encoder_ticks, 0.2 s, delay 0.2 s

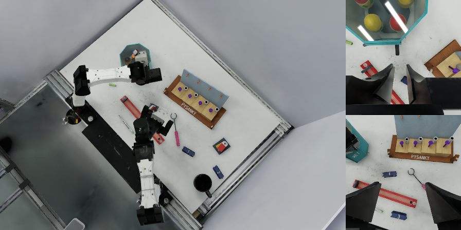R joints 53 67 62 -31 31 25, 261 -84 255, 84 25 -48, 24 -97 -7, 89. L joints -34 113 103 -78 -33 -87, 355 146 152, 33 44 -83, 81 -59 1, 26. Camera 116 -321 1487, 15 16 -98, 72 -70 0
2646,2813,2757,1698,2403,2332,89,1664,3337,3225,1161,1676,1060,26

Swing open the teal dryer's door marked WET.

2646,2813,2757,1698,2403,2332,89,1671,3338,3222,1148,1663,1057,26
